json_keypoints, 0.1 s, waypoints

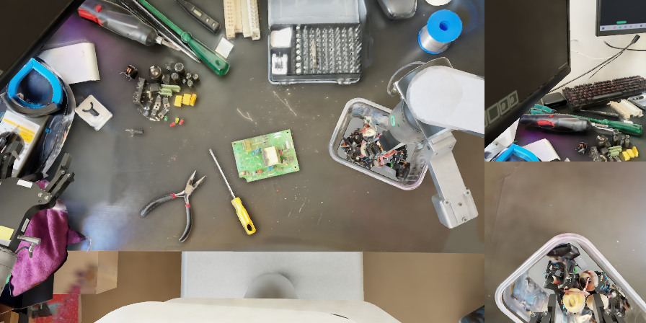R 296 -188 50, 0 0 -100, -40 92 0, 37. L 261 332 155, 93 -24 -27, -25 -97 -1, 70. Camera 152 -4 855, 15 6 -99, 1 -100 -6
{"right": {"points": [295.6, -187.6, 169.9, 307.4, -214.4, 50.0, 284.3, -161.7, 49.8]}, "left": {"points": [149.3, 360.4, 186.9, 249.9, 287.9, 154.2, 272.7, 375.3, 155.5]}}

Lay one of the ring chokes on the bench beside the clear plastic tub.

{"right": {"points": [295.8, -187.8, 165.9, 306.2, -210.8, 46.0, 285.4, -165.3, 45.9]}}
